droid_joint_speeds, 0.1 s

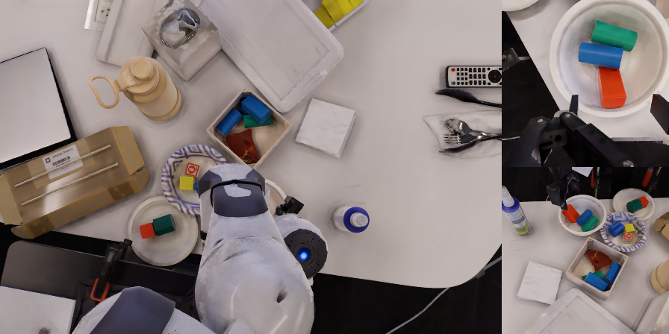R joints -42 29 13 -151 47 179 36, 311 -195 106, 6 12 -99, 91 -41 0, 76. Camera 338 -153 1177, 8 1 -100, 17 -98 0

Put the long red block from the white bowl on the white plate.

[0.06, -0.01, -0.08, 0.01, -0.05, -0.06, 0.01, 0.14]
